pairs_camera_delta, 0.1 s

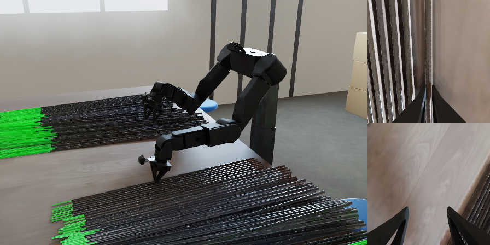R -175 -20 1892, -33 94 -6, -75 -22 63, 55. L -121 252 1616, -23 95 22, -43 -30 85, 8. Camera 805, 0 -94 -34

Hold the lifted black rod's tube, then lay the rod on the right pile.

R: position x=+4 y=+3 z=-6 rotation rx=+0.0 ry=-1.0 rz=-0.3 grip=+1 | L: position x=-1 y=-24 z=-5 rotation rx=+0.6 ry=-0.1 rz=+0.2 grip=-8
